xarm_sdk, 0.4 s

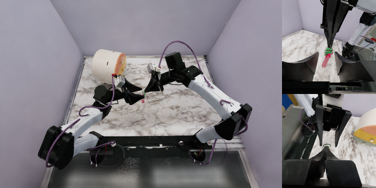R 228 9 294, -21 92 -32, 98 21 -2, 2. L 228 43 269, 23 -96 15, -95 -19 23, 56. Camera -113 44 852, 49 -1 -87, -1 -100 0
right.set_servo_cartesian([228.1, 9.5, 294.4, -176.8, -71.1, 99.1])
right.set_gripper_position(17)
left.set_servo_cartesian([227.9, 42.9, 269.3, 56.6, -74.0, 45.8])
left.set_gripper_position(539)

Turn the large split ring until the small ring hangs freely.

right.set_servo_cartesian([228.0, 9.4, 294.3, -176.7, -71.1, 99.0])
right.set_gripper_position(0)
left.set_servo_cartesian([222.2, 43.8, 270.4, 65.7, -59.8, 33.5])
left.set_gripper_position(535)
